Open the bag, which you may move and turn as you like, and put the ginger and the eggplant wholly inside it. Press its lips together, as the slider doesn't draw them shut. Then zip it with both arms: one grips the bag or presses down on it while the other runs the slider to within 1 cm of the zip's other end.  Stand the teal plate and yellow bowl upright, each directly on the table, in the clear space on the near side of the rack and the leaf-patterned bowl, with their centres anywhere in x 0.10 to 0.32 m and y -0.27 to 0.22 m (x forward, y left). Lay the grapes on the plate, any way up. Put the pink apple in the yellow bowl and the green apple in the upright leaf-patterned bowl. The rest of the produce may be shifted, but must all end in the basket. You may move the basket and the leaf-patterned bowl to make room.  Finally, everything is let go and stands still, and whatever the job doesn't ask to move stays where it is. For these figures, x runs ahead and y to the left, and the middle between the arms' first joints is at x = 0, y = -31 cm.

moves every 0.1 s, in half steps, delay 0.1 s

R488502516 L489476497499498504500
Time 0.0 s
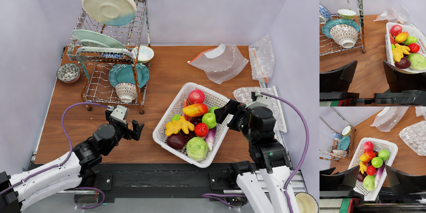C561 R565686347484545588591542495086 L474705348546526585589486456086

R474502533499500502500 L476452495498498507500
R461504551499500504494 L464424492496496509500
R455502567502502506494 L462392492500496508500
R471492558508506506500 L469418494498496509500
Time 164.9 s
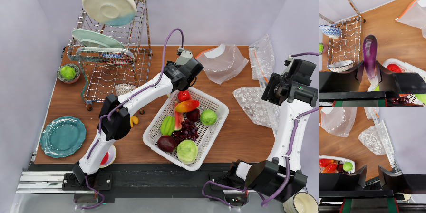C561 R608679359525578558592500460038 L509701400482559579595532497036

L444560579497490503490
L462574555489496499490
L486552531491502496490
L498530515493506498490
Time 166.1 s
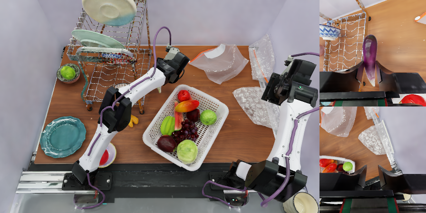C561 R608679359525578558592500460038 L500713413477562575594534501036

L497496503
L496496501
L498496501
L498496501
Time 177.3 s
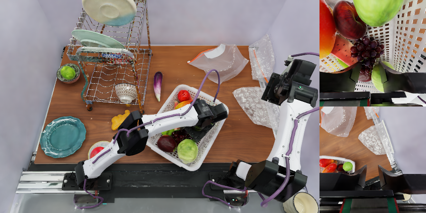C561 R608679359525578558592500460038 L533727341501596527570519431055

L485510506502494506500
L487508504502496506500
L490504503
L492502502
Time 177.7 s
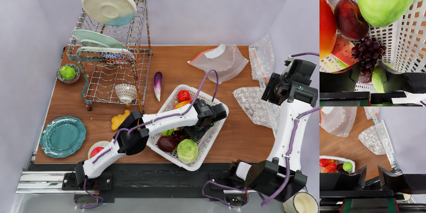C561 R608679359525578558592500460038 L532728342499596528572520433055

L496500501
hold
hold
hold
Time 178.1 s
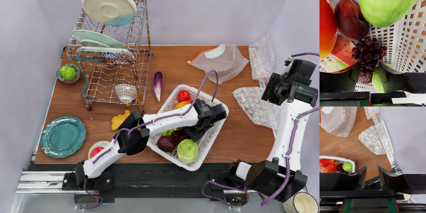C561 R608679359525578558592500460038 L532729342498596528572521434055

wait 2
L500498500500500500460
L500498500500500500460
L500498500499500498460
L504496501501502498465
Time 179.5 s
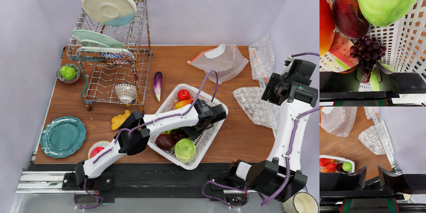C561 R608679359525578558592500460038 L531729342496596528572523434036

L512446499502500493490
L513442496502500493490
L513436494504500491490
L515428496505500488490
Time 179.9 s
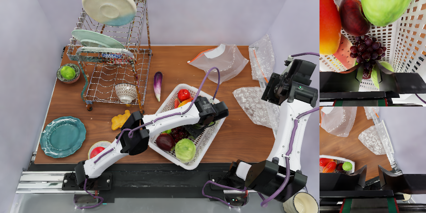C561 R608679359525578558592500460038 L532724343496596528572522434036

L510424493506500486490
L511418495508500483490
L509422495510500478490
L511412495513500473490
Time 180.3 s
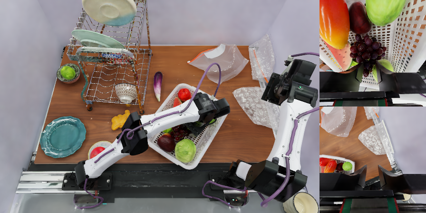C561 R608679359525578558592500460038 L532719343498596529572522434036

L509410495514500469490
L510406497515500466490
L512410499517500466490
L516418499517500466490
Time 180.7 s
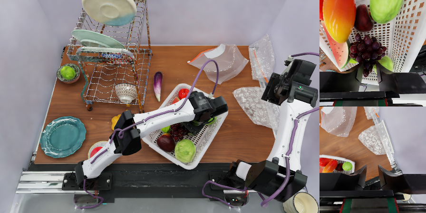C561 R608679359525578558592500460038 L530713342503595531573519434036

L520422503518500463490
L520422503520500461490
L520418503521500458490
L522410504523500456490
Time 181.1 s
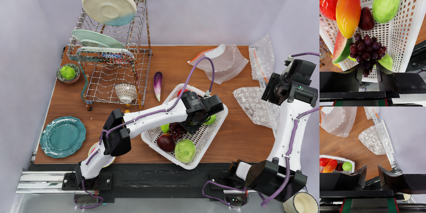C561 R608679359525578558592500460038 L528709341510593534574516435036

L526418505520500463490
L531430506516500468490
L531446506514500475490
L528458502511500480490
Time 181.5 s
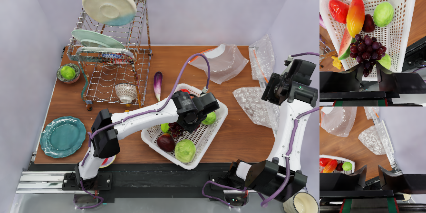C561 R608679359525578558592500460038 L528703342518590539576512436036

L523458502509500481490
L523460502509500481490
L519460501508500483490
L513464500506500486490
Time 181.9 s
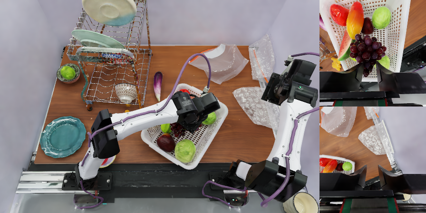C561 R608679359525578558592500460038 L530702342522589541576511436036

L507476502504498491490
L505492503
L501504502
L500510500
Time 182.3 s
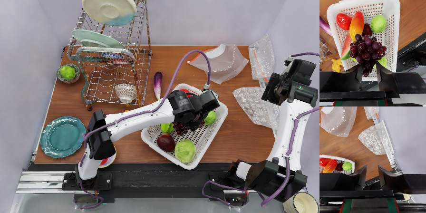C561 R608679359525578558592500460038 L531697342527586543576508436036

L500510500
L500510500
L500510500
L500508500
L500508500
L500508500
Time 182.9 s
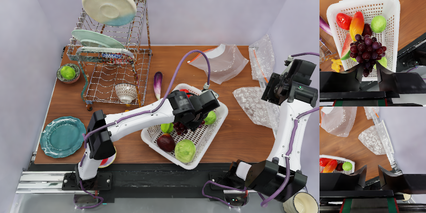C561 R608679359525578558592500460038 L531697342527586543577508436036

L500508500
L494488495501502498490
L491470492504502493490
L478456488507502488490
L466440483509500481490
L444424479510502478490
L431416477510502478490
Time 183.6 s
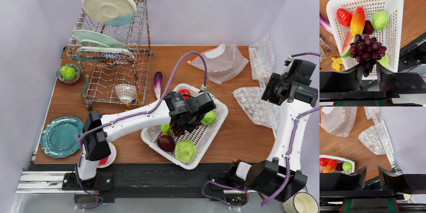C561 R608679359525578558592500460038 L526695340528585544577507436036

L412434476508504485490
L395458475506506492490
L375484472502508499490
L363494473499510504490
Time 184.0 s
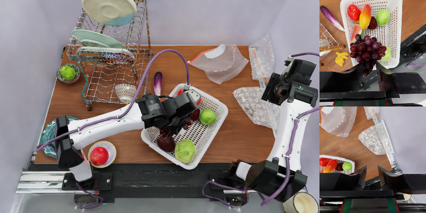C561 R608679359525578558592500460038 L513688335533583546577505436036

L357496473498510507490
L356496469496512507490
L354504465493514510490
L357512467491516513490
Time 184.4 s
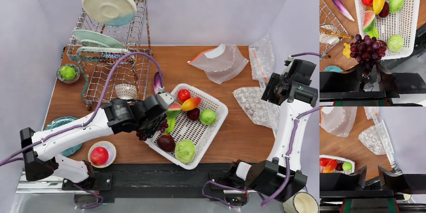C561 R608679359525578558592500460038 L491687332531583546577506436036

L365520473489500514490
L374524476487486514490
L386528481487470512490
L392530486487458512490
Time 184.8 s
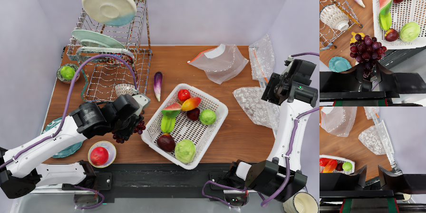C561 R608679359525578558592500460038 L470688330526585546580508441036

L391532490486450510490
L388530495487444512490
L387530498489440512490
L387530498489440512490
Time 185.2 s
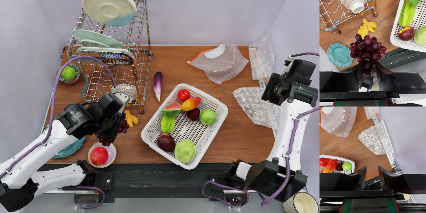C561 R608679359525578558592500460038 L452692331508588547594509466036

L388532495489440512490
L388530495488440510490
L393530496488442510490
L394530495488444510490
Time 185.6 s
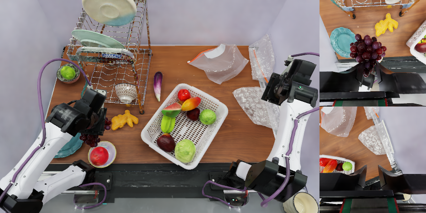C561 R608679359525578558592500460038 L437695332492589544599511496036

L399530498484456509490
L402530501481466508490
L402530508478476504490
L403534512475484501490
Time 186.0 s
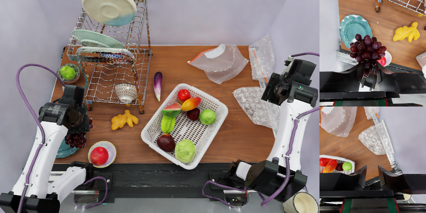C561 R608679359525578558592500460038 L420698332476591534595516527036

L403540518474490497490
L400542523473492493490
L410552533477498492490
L416556539484500494490
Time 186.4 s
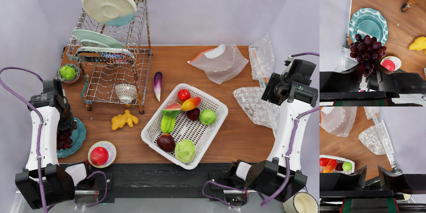C561 R608679359525578558592500460038 L403705333471595514590521539036

L439564549494506495490
L455570553503510497490
L476550538506510498490
L492534521505510496490
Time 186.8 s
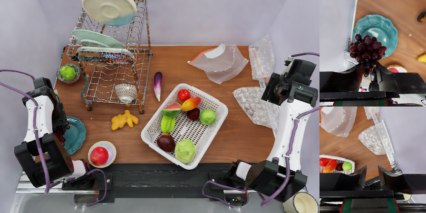C561 R608679359525578558592500460038 L393716339472596508589523540036

L499514511503508495490
L504508505503506495490
L506508498500506494490
L507508496498506492490
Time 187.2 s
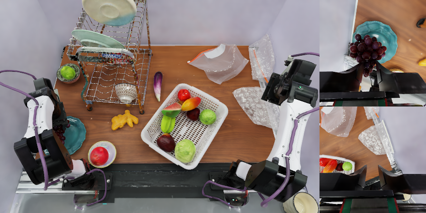C561 R608679359525578558592500460038 L392716341471595511589523539036

L507508494498504492490
L507506494496504495490
L505506494
L505504494
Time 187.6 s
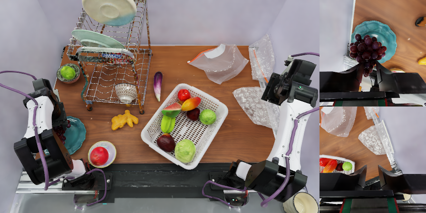C561 R608679359525578558592500460038 L392717341473596512590521538036

L503502497
L503502497
L503500497
hold
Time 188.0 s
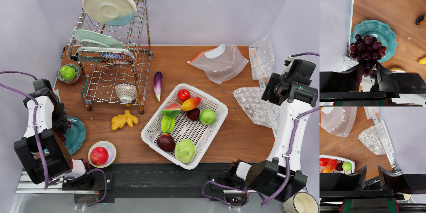C561 R608679359525578558592500460038 L393717341474596511591520537036

hold
hold
hold
hold
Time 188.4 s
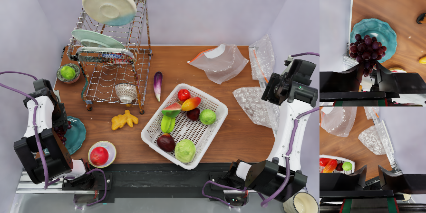C561 R608679359525578558592500460038 L393718340475596510591520537036

hold
L498514501
L498528499
L499536498
L498536501
L494530508506498505490
L493524512507498504490
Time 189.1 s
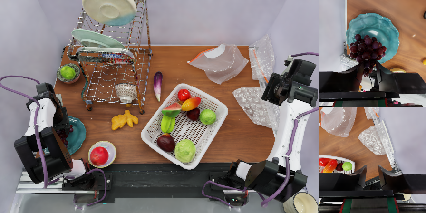C561 R608679359525578558592500460038 L394722338476597508591520536036

L493518512507498504490
L493518510506498505490
L493518510505498503490
L494516508
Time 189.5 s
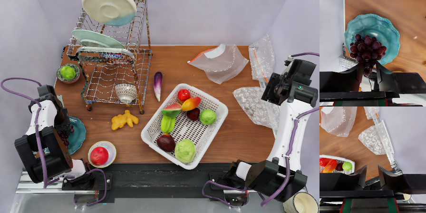C561 R608679359525578558592500460038 L394726339475596509591520537036

L494514508
L495510510
L496508509
L496506507
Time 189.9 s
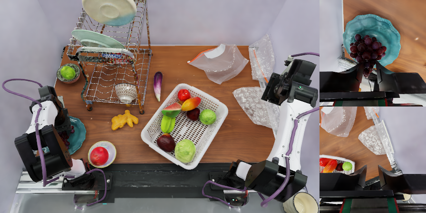C561 R608679359525578558592500460038 L393727339475596509591520537036

L495504506503498503522
L495504506503498503522
L497504505503498503522
L497504503
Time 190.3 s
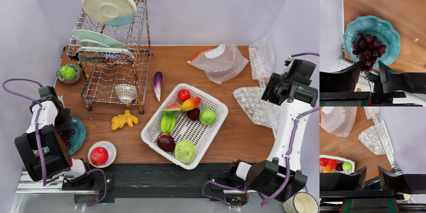C561 R608679359525578558592500460038 L393727340475596510591520537056

hold
hold
hold
hold
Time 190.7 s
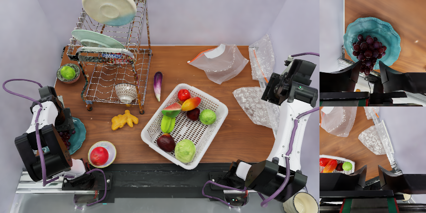C561 R608679359525578558592500460038 L393728340473596511590521538057

hold
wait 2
R481506535506490500500 L501472498
R461512568510478499500 L503446497
R438520610516466497500 L507414496
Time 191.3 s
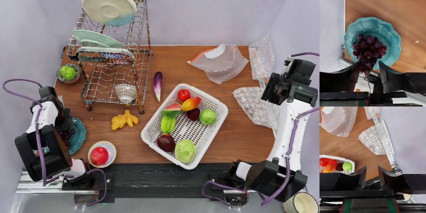C561 R607679360524577559592500462038 L393727340474596509590521538057

R429530633518460499500 L507384502
R424530654522458498500 L515388500510500499505
R419524665527456498500 L524408489512498497505
R415520671530452497500 L531438478513496494508
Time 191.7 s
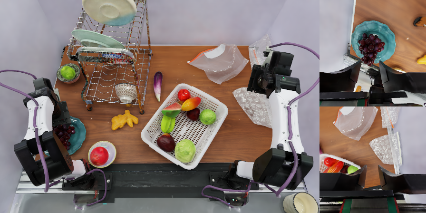C561 R596685378512574566598501481038 L393714341472595513590521539060

R411516672534450496500 L538452481516496491505
R408510671535450498500 L549452488528496490512
R404502670537452498500 L558452491536496487510
R398500665533458499500 L575454486542500486515
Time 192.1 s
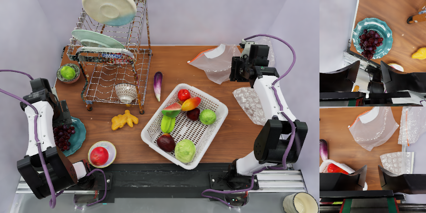C561 R583695400496570571600502504038 L397707338472594520589517543071

R393506654529462500500 L590462480541504484509
R392514642523466502500 L602474478532520482509
R393522633519468501500 L609480481525532484500
R399526623517470501500 L610490483516546485500
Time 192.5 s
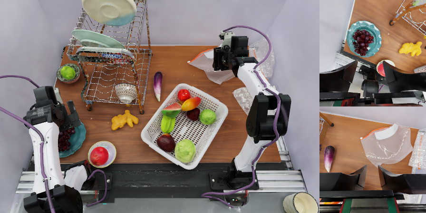C561 R566702424481564574597502523038 L410700335477587543592505539084

R401528618515472502500 L611498480511554488500
R407530609513472502500 L606500477507554490500
R411532603511474503500 L604500478506554492500
R424544591509478502500 L596500478507550494500
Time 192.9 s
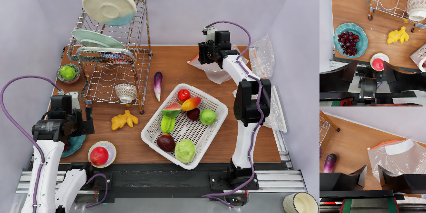C561 R554710439473562573594501534038 L425699333492584553599501513084

R436556581504482499500 L588500480507546496500
R450560563499486498500 L580502481508542498500
R460558549495488497500 L575498484508538500500
R471548529493490498500 L577498486510540499500
